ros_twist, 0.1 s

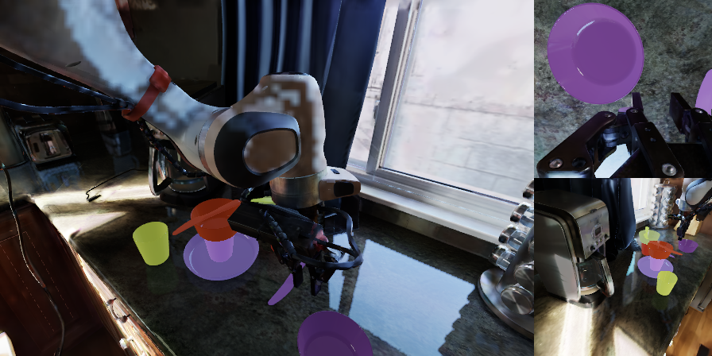R 497 -244 105, -2 -19 -98, -1 98 -19, 32. Camera 204 -396 487, 68 57 -47, 64 -77 0

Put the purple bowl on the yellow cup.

twist: {linear: {x: -0.027, y: -0.020, z: -0.022}, angular: {x: -0.04, y: -0.02, z: 0.01}}
gripper: {position: 0.032}
